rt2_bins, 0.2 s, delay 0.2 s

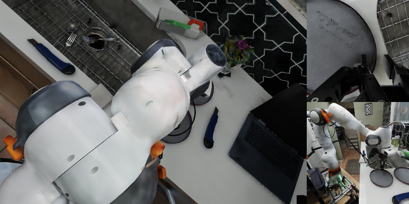R 424 290 31, 1 -1 -100, -41 91 -1, 32. Camera 1 0 856, 40 29 -87, 92 -12 38

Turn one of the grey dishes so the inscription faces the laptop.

0 128 128 123 128 128 128 163
